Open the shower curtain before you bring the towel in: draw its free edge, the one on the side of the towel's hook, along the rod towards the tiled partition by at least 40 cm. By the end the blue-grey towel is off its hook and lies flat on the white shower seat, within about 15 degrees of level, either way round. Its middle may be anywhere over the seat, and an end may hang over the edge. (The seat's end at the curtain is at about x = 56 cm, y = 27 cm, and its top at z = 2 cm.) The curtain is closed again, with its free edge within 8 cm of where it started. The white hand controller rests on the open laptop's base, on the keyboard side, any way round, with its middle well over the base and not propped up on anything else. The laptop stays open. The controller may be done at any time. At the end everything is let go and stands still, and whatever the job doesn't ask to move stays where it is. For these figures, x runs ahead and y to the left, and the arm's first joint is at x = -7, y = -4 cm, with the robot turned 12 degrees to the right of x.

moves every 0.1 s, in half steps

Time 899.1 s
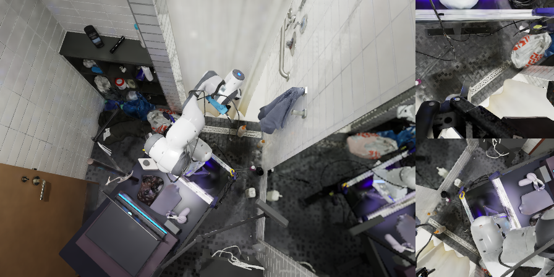C574 R512828393469595490430484569084e459750305

R522488519506496496500
R542476538515492492500
R561466554521488488500
R555466547518490491500
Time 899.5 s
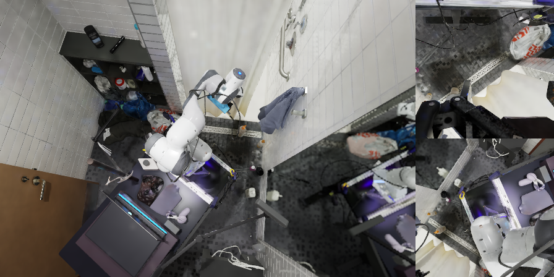C574 R515826396473596495428483567084e460750306

R561464549518488491500
R565462553520486490500
R573460561523484489500
R558466550518486491500
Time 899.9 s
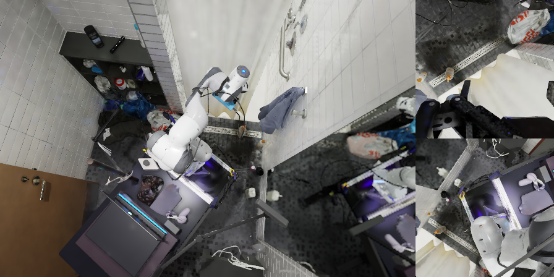C574 R525820404479598505423480561084e463748308

R560466551518486491495
R564464557519486489495
R572458563521484488500
R557466552518486491500
